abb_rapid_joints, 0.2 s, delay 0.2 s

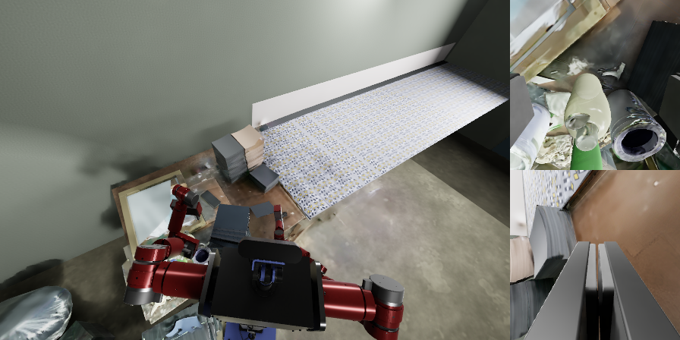R joints 132 -124 37 9 -52 -43 -6, 560 -98 121, 83 -4 -55, -54 -25 -80, 1. L joints -114 -90 105 -116 -12 138 -22, 377 431 268, 0 -3 -100, -1 -100 3, 78. Camera -125 34 1370, 63 4 -77, 11 -99 3
T_ROB_R: MoveAbsJ [131.8,-123.8,36.9,8.9,-52.4,-43.5,-6.3], vmax, fine, tool0;
T_ROB_R: g_MoveTo 1.5;
T_ROB_L: MoveAbsJ [-113.5,-89.7,105.2,-116.2,-11.9,137.8,-22.4], vmax, fine, tool0;
T_ROB_L: g_MoveTo 78.0;

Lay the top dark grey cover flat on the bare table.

T_ROB_R: MoveAbsJ [132.4,-124.6,35.8,5.6,-53.2,-42.2,-3.3], vmax, fine, tool0;
T_ROB_R: g_MoveTo 0.0;
T_ROB_L: g_MoveTo 76.8;
